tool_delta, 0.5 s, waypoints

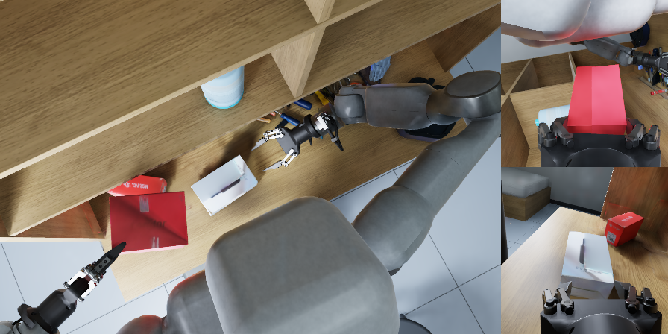R 26 1243 229, -78 47 -41, -56 -23 80, 67. L -227 796 -9, 68 16 72, -24 97 2, 80. Camera 1326, 0 99 16, 100 0 0

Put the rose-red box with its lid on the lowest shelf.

R500500500500500500499 L436447476512476501480
